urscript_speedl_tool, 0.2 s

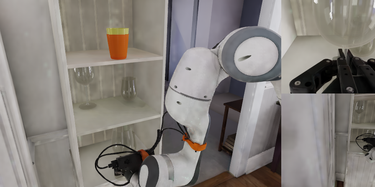R -74 550 679, -45 17 88, 89 3 45, 8. Camera 631, 0 35 94, 100 0 0

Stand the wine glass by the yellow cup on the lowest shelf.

speedl(in_tool([0.009, 0.000, 0.024, 0.01, -0.01, 0.01]), a=5)
rq_move(254)
